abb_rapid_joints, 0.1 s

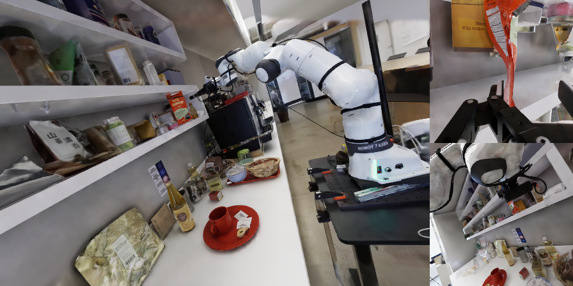R joints -25 40 -26 -55 97 85 -93, 741 -269 631, 65 74 -14, -75 66 -2, 64. Camera 235 762 530, 41 -89 -20, -88 -32 -36
MoveAbsJ [-25.1,39.9,-26.2,-55.3,97.4,85.4,-93.3], vmax, fine, tool0;
g_MoveTo 64.2;

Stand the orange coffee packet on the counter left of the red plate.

MoveAbsJ [-23.6,43.7,-25.4,-48.9,98.3,90.7,-89.1], vmax, fine, tool0;
g_MoveTo 59.1;
